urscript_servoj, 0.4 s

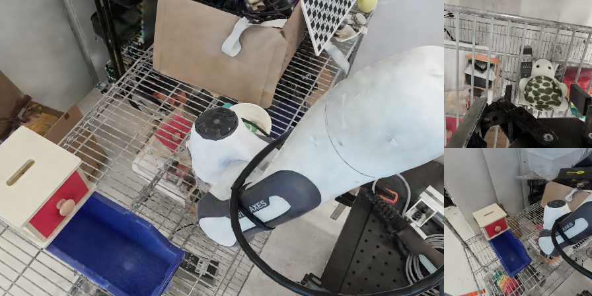R joints 23 46 -12 -110 20 154 -16, 599 103 10, 1 0 -100, -21 98 0, 77. Camera 393 402 847, 29 -45 -84, -84 -54 0
servoj([0.4042, 0.8077, -0.2129, -1.9187, 0.3431, 2.6904, -0.2735])
rq_move(34)

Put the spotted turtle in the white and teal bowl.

servoj([0.4067, 0.8051, -0.2142, -1.9200, 0.3417, 2.6822, -0.2705])
rq_move(32)
